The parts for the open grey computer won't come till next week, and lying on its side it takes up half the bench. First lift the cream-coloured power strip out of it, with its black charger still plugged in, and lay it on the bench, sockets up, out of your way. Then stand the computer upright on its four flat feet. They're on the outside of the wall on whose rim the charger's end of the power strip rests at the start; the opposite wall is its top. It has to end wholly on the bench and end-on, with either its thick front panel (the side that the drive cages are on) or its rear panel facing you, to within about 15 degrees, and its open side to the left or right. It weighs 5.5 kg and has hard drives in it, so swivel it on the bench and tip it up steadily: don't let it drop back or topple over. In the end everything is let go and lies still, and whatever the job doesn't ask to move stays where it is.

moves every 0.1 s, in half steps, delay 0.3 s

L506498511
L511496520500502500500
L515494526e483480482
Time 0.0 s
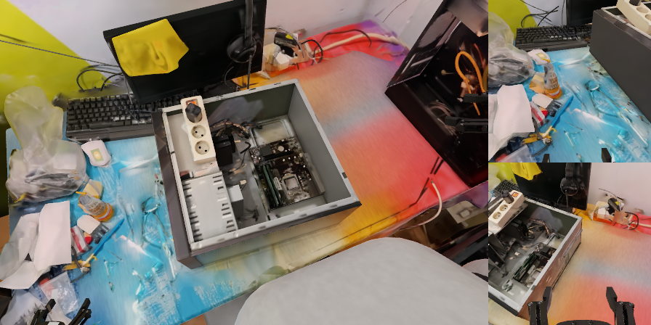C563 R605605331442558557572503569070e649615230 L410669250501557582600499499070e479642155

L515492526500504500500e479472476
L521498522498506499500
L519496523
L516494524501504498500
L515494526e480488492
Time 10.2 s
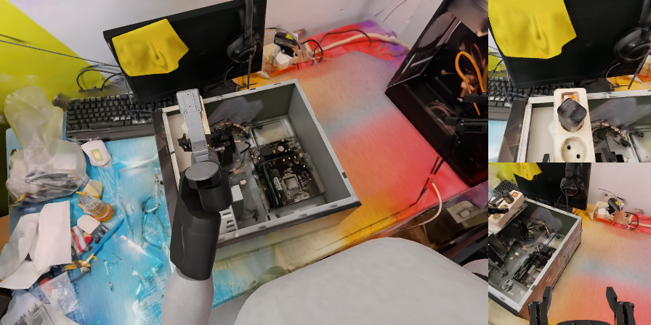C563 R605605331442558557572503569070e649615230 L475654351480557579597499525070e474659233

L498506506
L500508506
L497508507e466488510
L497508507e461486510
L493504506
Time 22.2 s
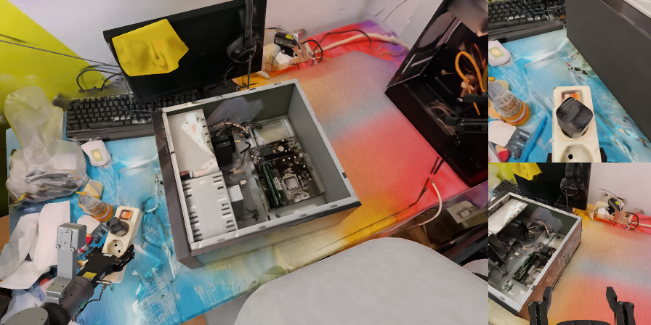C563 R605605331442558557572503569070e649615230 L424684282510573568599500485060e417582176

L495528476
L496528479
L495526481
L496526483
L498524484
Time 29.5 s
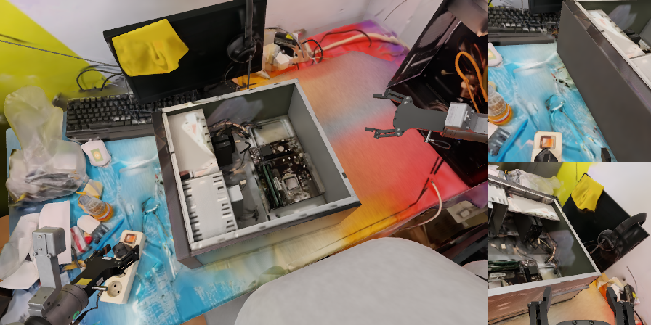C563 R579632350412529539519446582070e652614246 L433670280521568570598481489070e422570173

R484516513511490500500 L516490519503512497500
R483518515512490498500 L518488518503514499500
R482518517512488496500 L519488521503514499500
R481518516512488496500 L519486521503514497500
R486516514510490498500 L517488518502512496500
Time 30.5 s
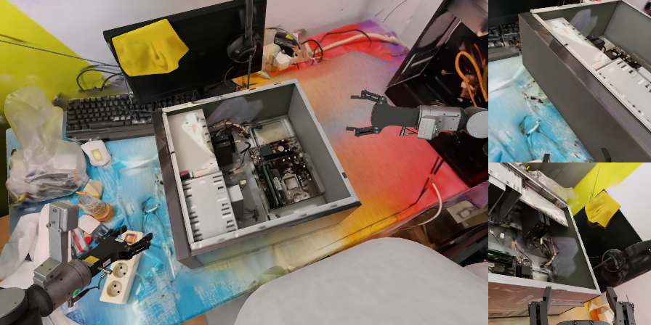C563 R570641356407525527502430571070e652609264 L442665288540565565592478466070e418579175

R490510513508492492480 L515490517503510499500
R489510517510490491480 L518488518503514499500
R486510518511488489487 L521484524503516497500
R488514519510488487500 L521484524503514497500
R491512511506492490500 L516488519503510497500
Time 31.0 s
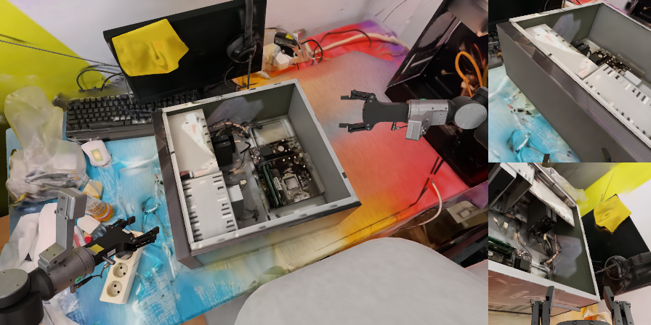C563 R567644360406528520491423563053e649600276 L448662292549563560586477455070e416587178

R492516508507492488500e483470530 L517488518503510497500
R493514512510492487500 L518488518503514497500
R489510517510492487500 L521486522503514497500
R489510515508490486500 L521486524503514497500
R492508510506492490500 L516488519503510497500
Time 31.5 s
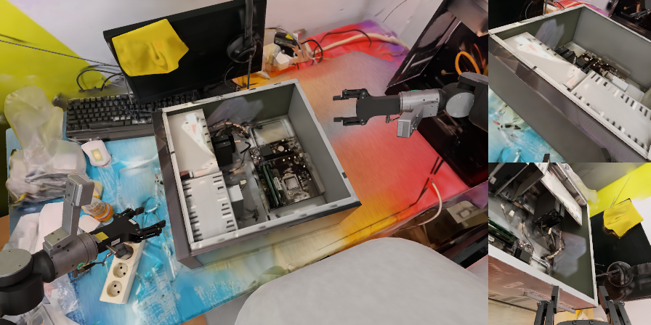C563 R564646364407534516480419556051e645589286 L452660296556562555580476446070e414594181

R493508512506494490500 L516486519503510497500
R492508514507494488500 L518486518503514497500
R491506518511492485500 L521484524503514497500
R491506518511492485500 L521486524503514497500
R494502515506494490500 L517486518503512497500
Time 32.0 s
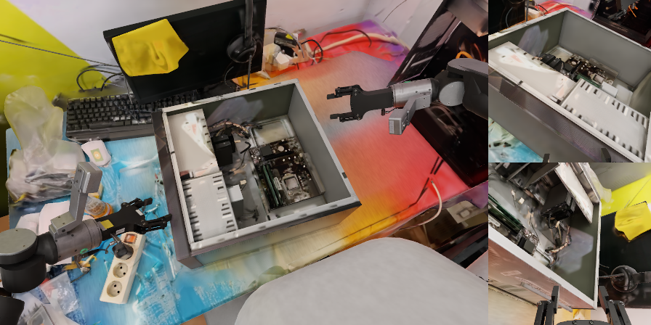C563 R562648367411543513468418548051e640584292 L456658300563559549573475436070e413603187

R494502515506496490500 L517488518502510496500
R494504515508494486500e492504510 L518490518501512498500
R491504518510492487500e491504511 L524488521503516497500
R492504518510494487500 L523486523503516497500
R495506511505496489500 L517488518503510497500
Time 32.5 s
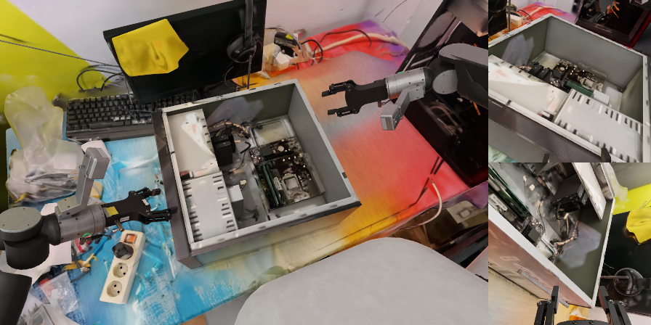C563 R561649371415552511456420540051e637581296 L460655304570557543565474428070e413610194

R493502512506496490500 L517488516503510499488
R493500517508494486500 L520490515502514501488
R491500518509492484500 L527488518503516499492
R492500518511492485500e489500511 L527488520501514498500
R495500513507496488500e498508506 L518492514500510500500
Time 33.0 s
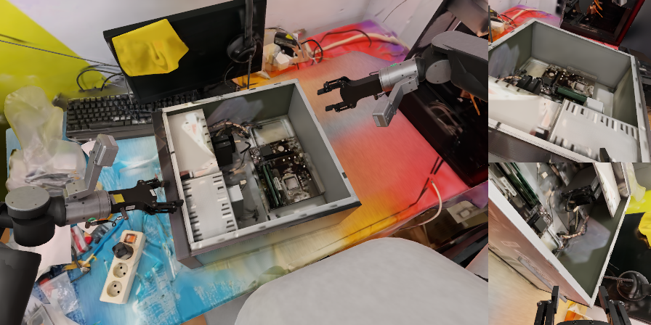C563 R559651375422562511444423532051e634580299 L466652308576556534554475420060e413615203

R494504508505496489500 L520492508500510504500
R494504508505494487500 L525496502501512509500
R493504512509492484500 L534494501501514509500
R494502515509492484500 L535494499499512508500
R494498510505494489500 L526494500500508506500e496480520
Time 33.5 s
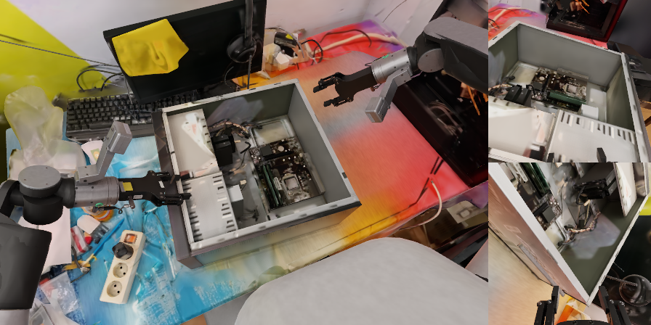C563 R558651378429569511434428524051e631579302 L470651311577557527547476415058e414616211

R494498508505494489500e495508507 L522496494501508509500e493474512
R495502507506494485500e495510507 L520502489498506514500
R493504506504494484500 L525502487498506516500
R494506504504492484500 L528502485500508515500
R494500504504494491500 L522500489501506509500
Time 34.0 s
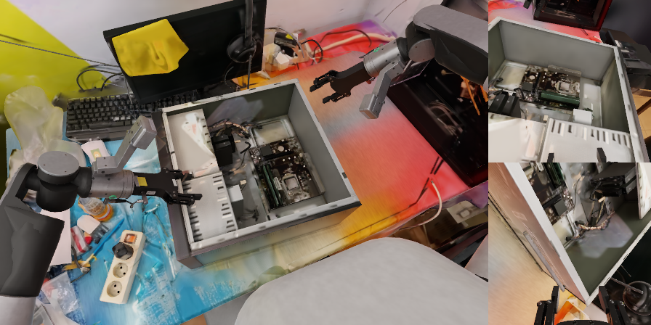C563 R557652380437577511424436516051e628578304 L477651310575563520542479412058e413614216

R497500503503494488500 L522500489500504511500e496480509
R497500503502492484500e487506510 L522504488498504514500e497476514
R493500501503490482500e486508512 L525502482498506516500
R494504500502490486500 L524502484498506516500
R496504498502494490500 L522500489500506511500
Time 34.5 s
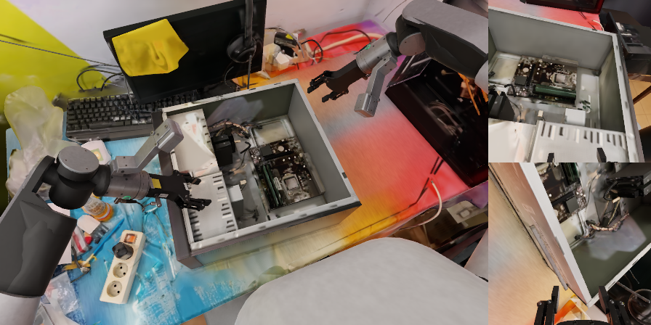C563 R556653381447584510416446510051e624576307 L482652307567572517541482411058e413611218

R496502498501494487500 L522500489500506511500
R497502497500492485500 L523504486498504514500
R495500496501490483500e485506511 L528502484499506517500e501476524
R497502497501492483500e491518511 L528502484499506517500e500472526
R491502496501494492500 L518500488500506511500
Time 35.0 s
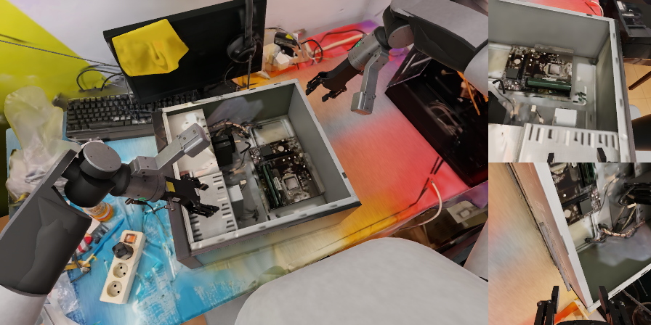C563 R555654381457590508410457503051e621577309 L487653304558580513540485410058e413608222

R494504493500494489500 L520500489500506511500
R498504490498492484500 L523504486498504514500
R491504485497490486500 L531502483498506514500
R491508485497492486500 L528504484498506514500e507474535
R492508488498494490500 L519502491500506511500e505472526
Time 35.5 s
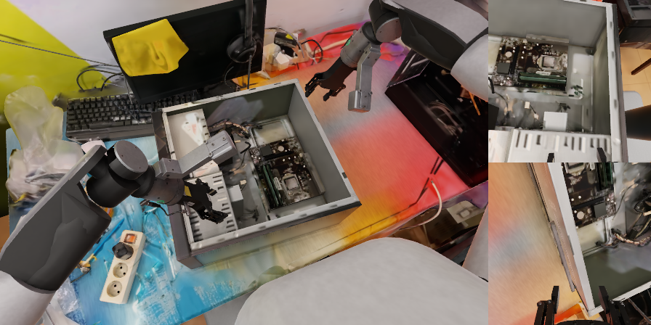C563 R556654380470595507405470497051e618580311 L492654300548587510539489409058e413604227

R492508484498494495500 L515500489499506513500
R498506488 L512500492499502508500
R495502496 L510500496
hold
Le500490500
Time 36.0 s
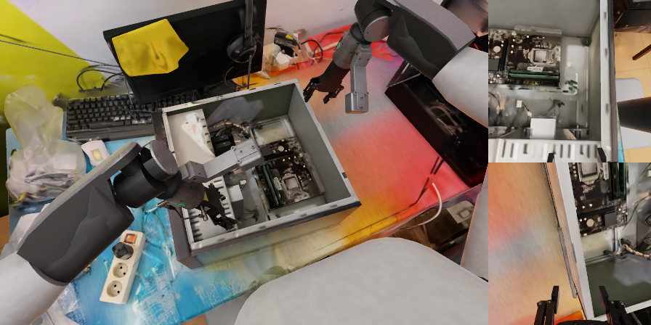C563 R556654377480598505402480492051e617590313 L496655297539592507537492407058e415600234

Le500490500
hold
hold
hold
hold
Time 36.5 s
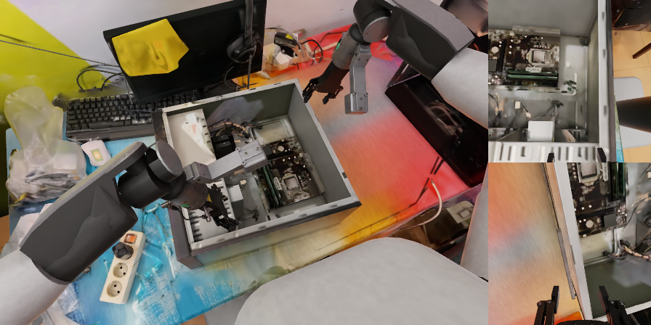C563 R555655377480598505402480491051e617591313 L497655297538592507536492407058e415599235

R505496493504510512500
R512492488506520526500
R521492485507524531500
R524494484507526531500
R520494482505524530500
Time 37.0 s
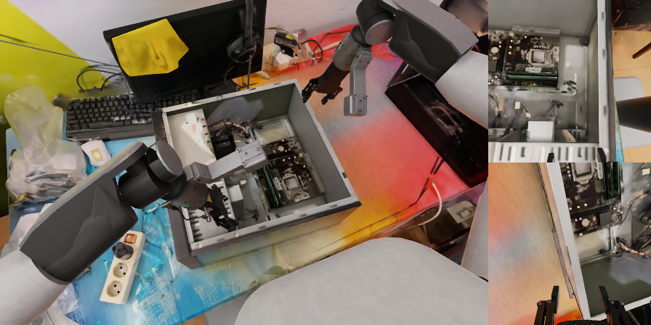C563 R554654376474596508404474495051e621591311 L497655297538592507536492407058e415599235

R522496483504522528500
R517498490504514517500
R515498489504514517500
R511494489504516521500e534492455
R518498488503516519500e532494455
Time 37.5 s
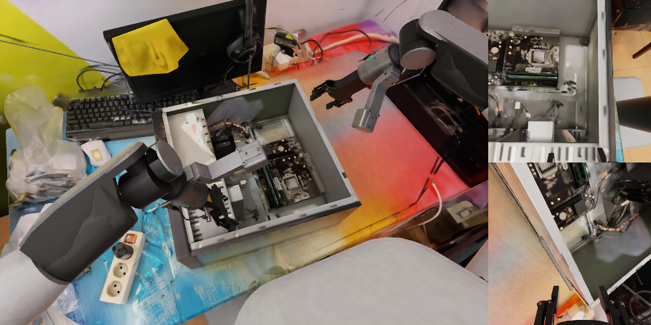C563 R558652373453586520414450512051e637592297 L497655297538592507536492407058e415599235

R514490493506514518500
R509490493506514518500
R510496491502512516500
R511500489501510513500
R509500495501508509500
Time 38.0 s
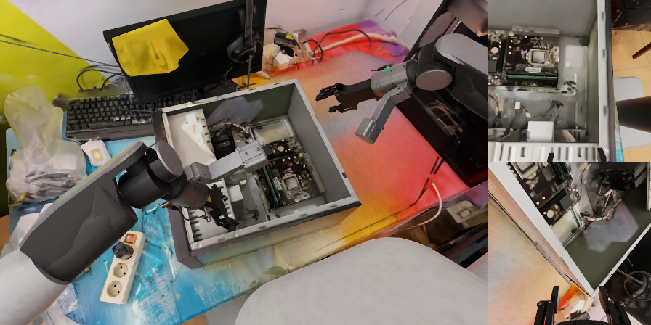C563 R560650371442576530426436519051e644592287 L497655297538592507536492407058e415599235

R509500495501506509500
R507498494502508510500
R509502495502508510500
R507500494501508509500
R509500495501508509500
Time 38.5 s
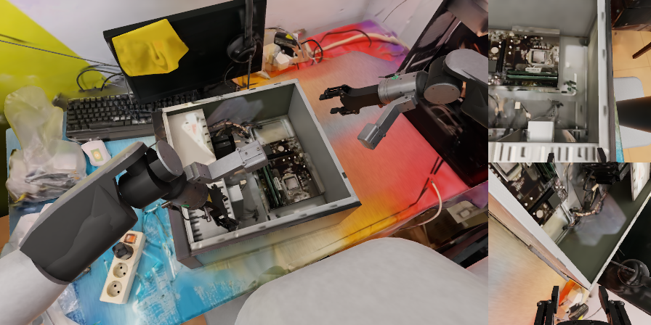C563 R561649370437569536434428523051e648593281 L497655297538592507536492407058e415599235

R505498493501506509500
R507502494501506507500e507520477
R506500496501506509500e507524477
R504484502504508512500
R503480503506508511500
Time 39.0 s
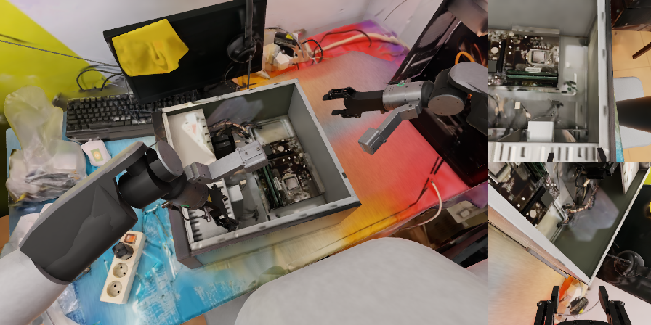C563 R563650368435564541441424526051e650594276 L497655297538592507536492407058e415599235

R503492497504508510500
R504496495502506510500
R506498496501506509500
R505500498500504504500
hold
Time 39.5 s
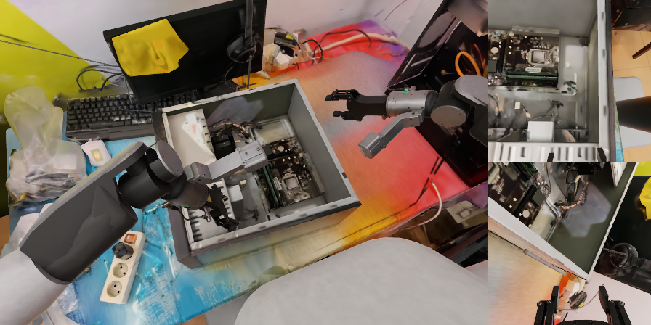C563 R564648367433558546449418527051e652598271 L497655297538592507536492407058e415599235

hold
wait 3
Re499530493
Re494560489
R494486504e490574487
R493486506e484576491
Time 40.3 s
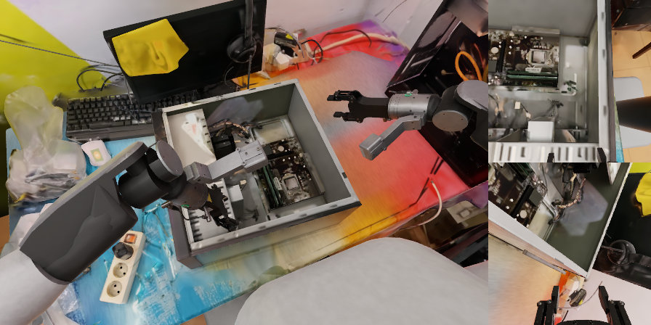C563 R565649367433556548451418529051e652600269 L497655297538592507536492407058e415599235

R496500500e480582492
R496512494e473588493
R491510496e466592494
R486506497e457596500
R486502498e452594502
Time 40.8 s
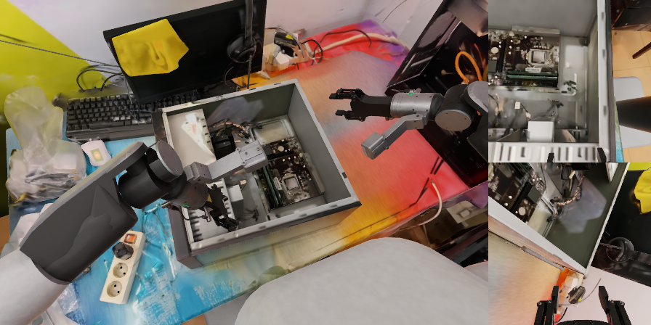C563 R566647367433555549452417528051e650614266 L497655297538592507536492407058e415599235

R486500498e446592504
R487500499e441588506
R489500500e437586506
R491500501e432582508
R493500501e433572509
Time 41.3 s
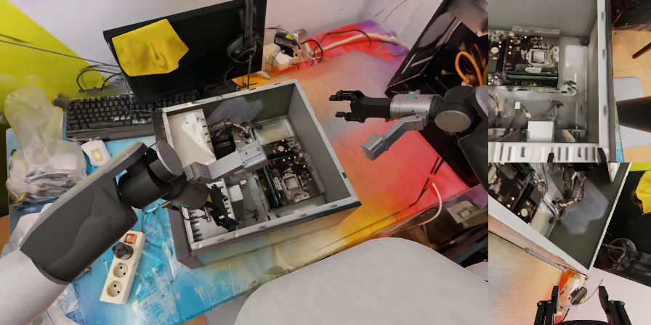C563 R565648367433556549452417529051e642630265 L497655297538592507536492407058e415599235

R494502500
R496502500
R499504497
hold
hold
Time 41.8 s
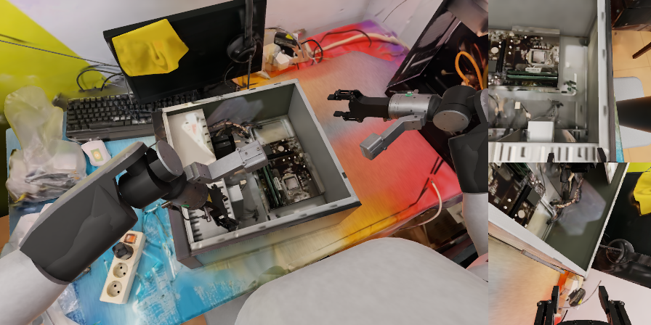C563 R564648367432555548453417528051e633641266 L497655297538592507536492407058e415599235

hold
hold
hold
hold
hold
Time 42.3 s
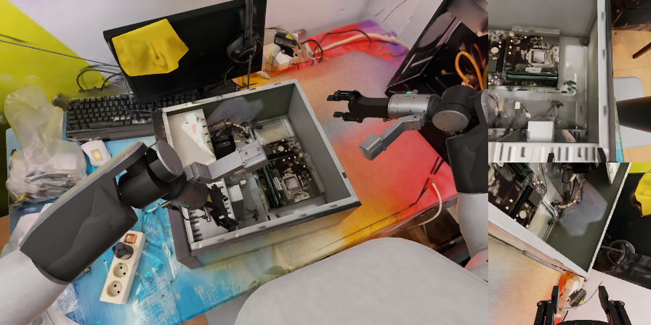C563 R564648367432556548452417528051e631643267 L497655297538592507536492407058e415599235

R494502510502490496500 L503500497501502503500
R487502521502482490500 L507500494500502506500
R485500526503478488500e534440555 L509502493499502508500
R485498526503478488500e533432557 L513502495500502506500
R491504527502478484500 L513502495500502506500e508466518
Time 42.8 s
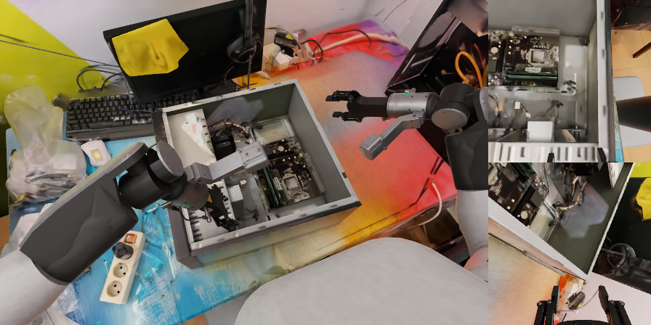C563 R563649368431557545449418525051e631642269 L498655296537593507536492407058e416598235

R487500525502478486500 L509502493499504508500
R485496526501478487500 L509502495501504509500
R486496529502478486500e490452561 L511502494499504508500
R486494529503480486500e488454556 L509502493499504508500
R489494526503478482500 L511502494501502509500e515452521
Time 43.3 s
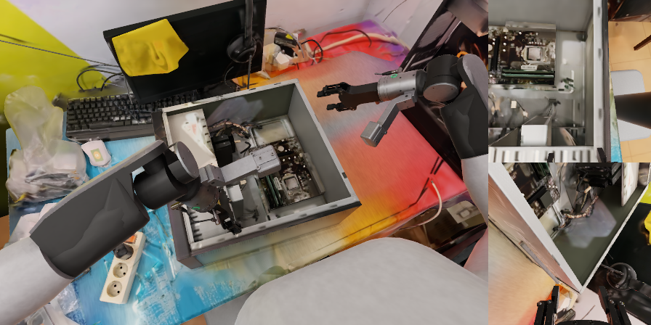C563 R559650373430564531436424512051e634630284 L500655295532595505535494407058e417592239

R486498522499474476500 L512502492500502511500e521446524
R482496517499474471500 L512502492499504513500
R485494511500478470500e467440558 L515502491499504513500
R489496500496482468500e481426546 L515502491499504513500
R500500494496486464500 L512502492499506513500
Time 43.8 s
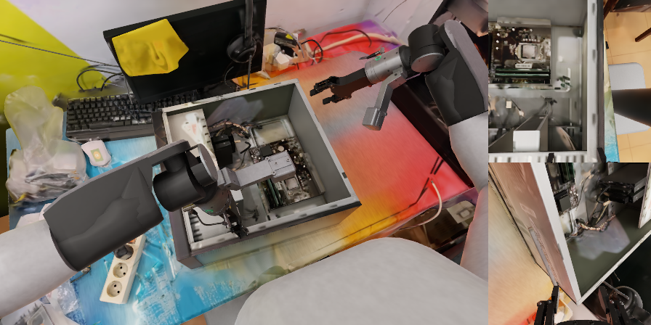C563 R556651378438577516422438497051e628620298 L503656293525597504534495406058e421582244

R504500491496490462500 L512502492500504511500
R505500487496492464500 L512502492500504511500
R509496495499496476500 L507502494499504508500e527458513
R506494496498496478500 L507502494500502506500e528460511
R505502487495494474500 L505502498501502509500
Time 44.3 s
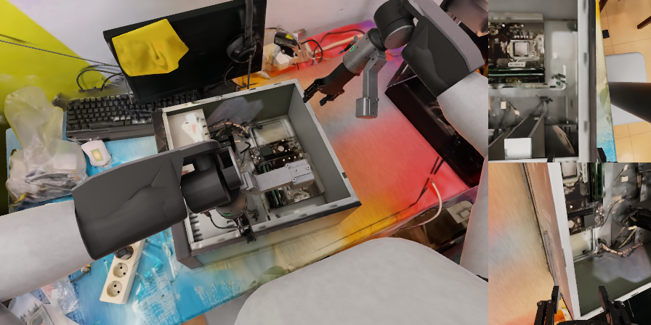C563 R554653375463593504408463487051e622603309 L507656290516599502532497405058e427573251

R504500491497494475500 L509502495501504509500
R503498493498496478500 L510502496500502506500
R504502491498496480500 L510500496500502504500e534454507
R501500492498496480500 L509502495500502506500e540440503
R503500493497496481500e462452508 L500500500501502509500
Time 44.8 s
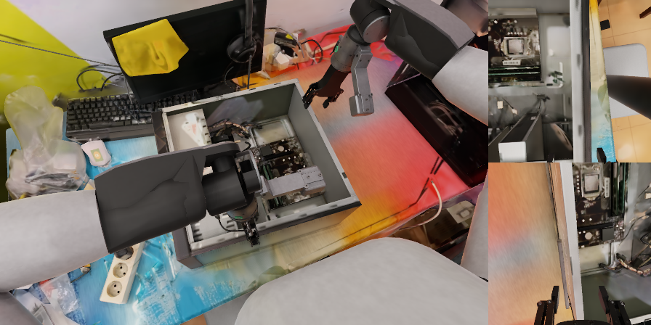C563 R555654372483599499403483483051e616588314 L509657289510599502530498405058e433566254

R503498499498498488500
R503500499500498489500 L503500499501502503500e527462498
R502502494498498488500 L503502497500502504500e538452496
R501504492496498488500e468466504 L501500498500502506500
R504502495498498488500e467466501
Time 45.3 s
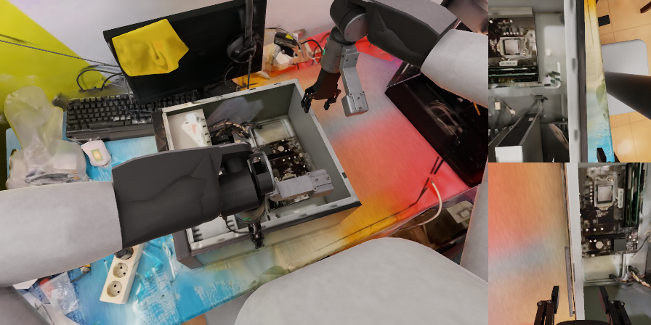C563 R555654370497600496402497479051e609578316 L511657288507600501529499404058e439559255

R503500497500498489500 L503502499500500504500e535464495
R502500496498498488500 L503502497e544454492
R502502496498498490500 L500500500502502505500
R502502496499498491500e466472499 L501500498500502504500
R502502494499498491500e464466498 L503502497e531476498
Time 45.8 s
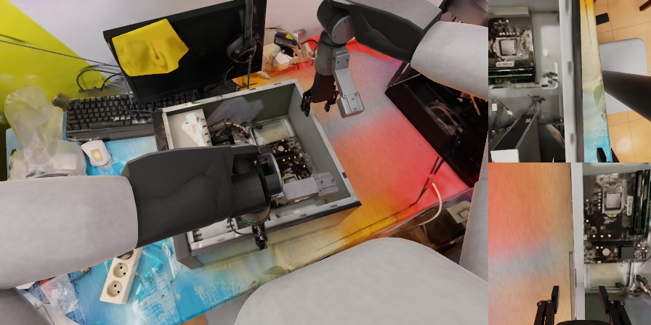C563 R555655368507600494403506477051e602572316 L512657287505600500529499404058e446551255

R503498497498498488500 L503502497498502504500e535472495
R502500496498498488500 L500500500
R503502497500498489500 L503500499
R502504494498498490500 L503502497500502504500
R502504494498498490500 L505502498e526486500
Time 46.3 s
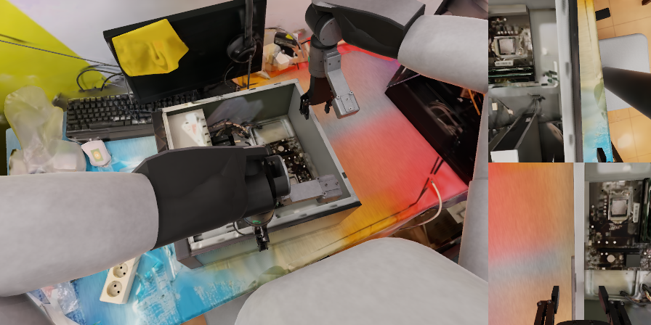C563 R555656366516598493404513475051e595567317 L512657286502600500528500404058e453544254

R501504498499500493500 L505500498e520488499
R501504498e487494499
R503504499
hold
hold
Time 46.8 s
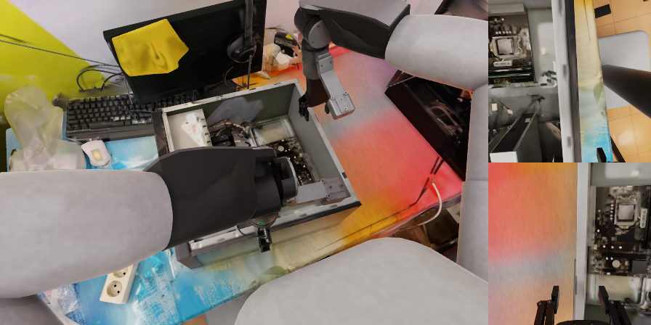C563 R555656365523597492406520473051e590567317 L513657286500600500527500404058e457542254

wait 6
R500510500 L500512500
R501522498 L500522500
R502528494 L499528497
R500522494 L501520498
R502520494 L501518498
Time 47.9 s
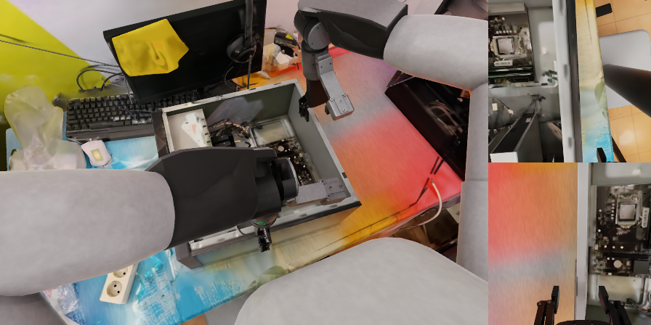C563 R556657366523597492406520474051e589566317 L513659286500600501527501404058e457543254

R502520496 L501518498
R504520495 L501520498
R502518494 L501518498
R502518496 L501516498e490520513
R502512496 L501512498e489518511
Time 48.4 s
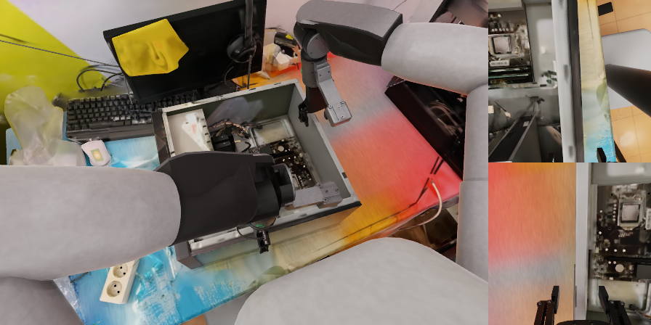C563 R556662365523597492406520473051e590569318 L513663286500600501527501404058e458545257

R503512497 L503510499
R503512499 L502510501
R502512496 L502510501
R502512496 L501510498
R501510498 L500510500
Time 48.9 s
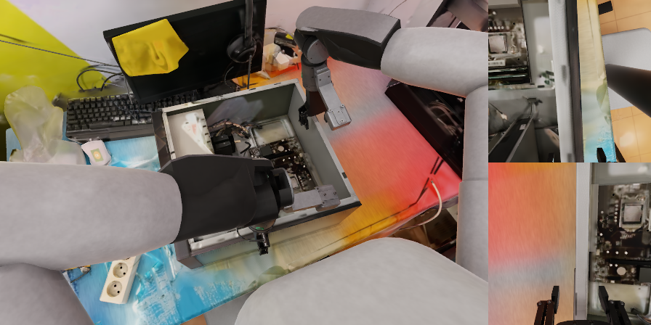C563 R557665365523597492406520473051e591571318 L513667286499600500527500404058e457548259

R501510498 L501510498e492516510
R501510498 L502510501e490516509
R501508498 L503508499
R501508498 L502506501
R501508498 L500506500
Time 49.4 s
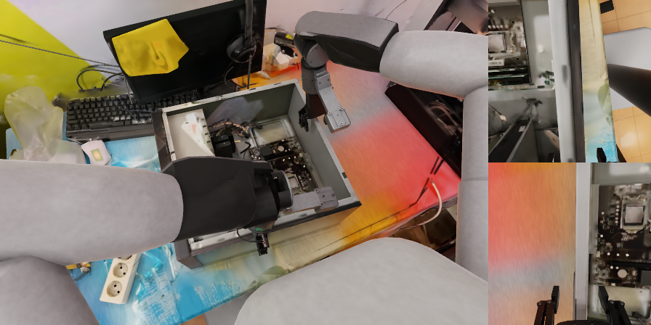C563 R557667364523597492406520473051e591572319 L513669286499600500527501404058e457550261

R502510496 L500506500
R502506496 L502506501
R501506498 L502506501
R501508498 L500508500
R501508498 L500508500
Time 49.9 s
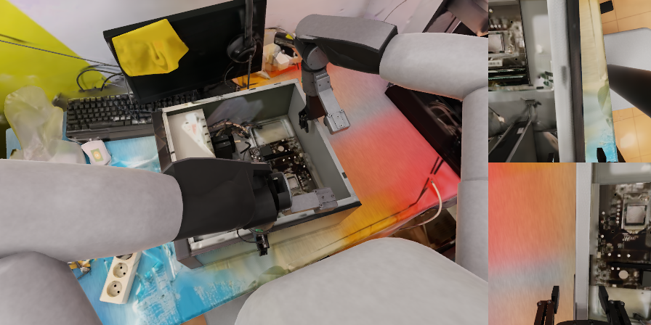C563 R558669364523597492406520473051e592573319 L513670286500600500527500404058e456552261

R501508498 L502508501
R501508498 L502508501e491514507
R501506498 L500506500e490514504
R501504498500500500460 L503502499499500497460
R501502498500500500460 L502500501500500500460
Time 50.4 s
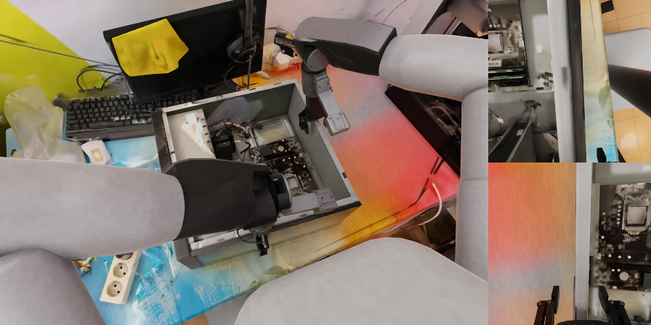C563 R558670364523597492406520473051e592573319 L513672286499600500527501404058e456552262

R501502498500498500462 L502500501500500500460
R500502500500500500481 L502500501500500500473
R500502500500500500491 L500500500500500500484
R502502501500500500492 L500500500500500500484
R502502501500500500492 L500500500500500500484
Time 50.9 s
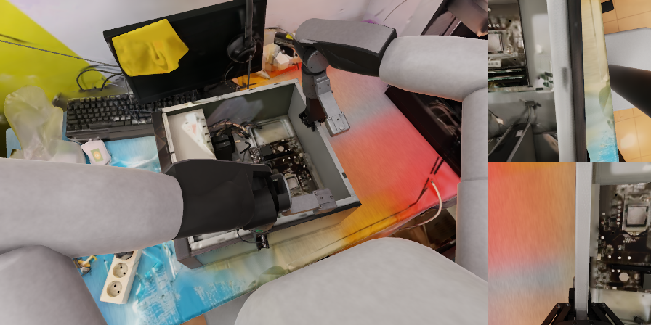C563 R558670364523597492406520473010e592573319 L513672286499600500527500404017e456554263

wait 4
R501496503 L501496503
R500492504 L502494505503500499490
R507490503503502499492 L501492507
R513490499 L501490509504502500490
R520490493503504497492 L500490506504504500490
R524492488503506497492 L498490506504506500490
R524494490503504497492 L499490508504506500490
R524494488502504496492 L499490508505506498490
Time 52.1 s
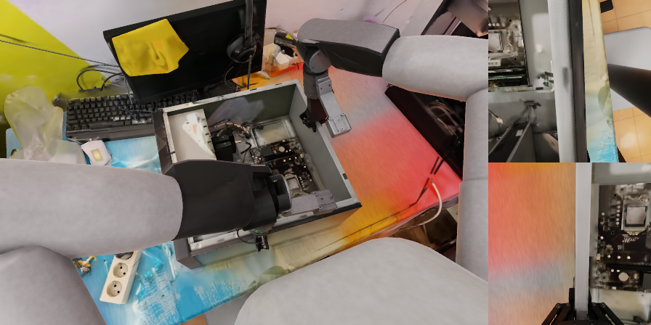C563 R559670363522597492405520475009e594573319 L513672285499600500526500403017e455554263

R526494485502506496492 L498490506505506498490
R529494482501508498492e536500491 L498490506504506500490
R526496485501506498492e534502492 L499490508504506500490
R526496485502506496492 L498490510506506500490
R525496482502508496492 L496490509506506500490
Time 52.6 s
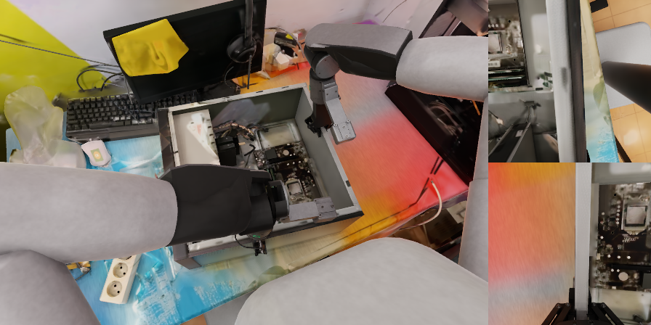C563 R562670358522597491404520480009e599571317 L512672283500600500520500402017e454553262

R527496481502508496492 L496490509507508499490
R527496481502508496492 L496490509505508498490
R524496484502506496492 L495490511504506500490
R525496482502506496492 L495490513506506500490
R525496480502508496492 L494490515506508500490
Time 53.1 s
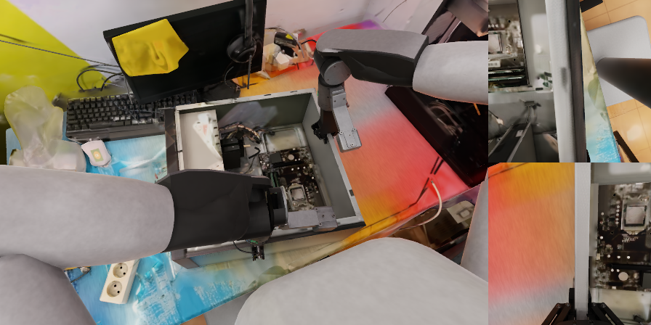C563 R566670352521597489403519486009e606571315 L511672281500600500514500401017e454553261

R526496478501508498492 L492490514506508500490
R527496477501508498492e534508486 L491490516507508499490
R525498482500508496492 L492490518507506499490
R523498481500508496492 L492490520506506500490
R523498477502508496492 L490492520506508500490
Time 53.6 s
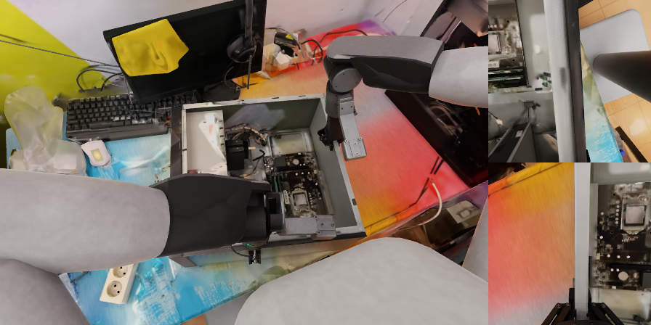C563 R570670346520597488402519494009e612570312 L510672279500600500506500400017e453552260

R526498474502508496492 L490490520509508499490e484500491
R523498475499508497492 L490490520509508499490e482502491
R521498481499508497492 L493490521506506500490
R523498477500508496492e527514487 L493490521506508500490
R521498474500510496492e530516484 L491490522507508499490
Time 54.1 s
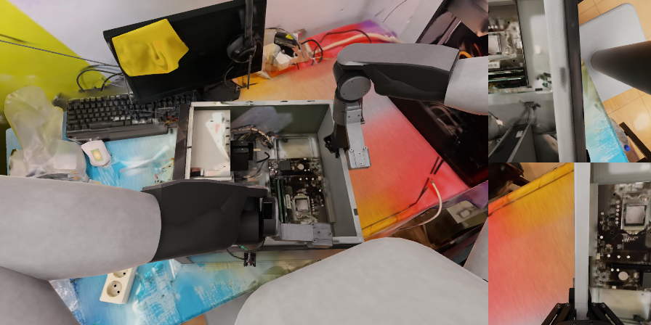C563 R572670341519597487402519500009e618571309 L508672278500600500499500400017e451551258

R520500472499510497492 L487492525507510499490
R520500472499510497492 L485492526508510501490
R519498475500508496492 L487490527508508501490e487500490
R515498474500510496492 L483490530508508501490e481500488
R512498470499512497492 L480490533509510499490
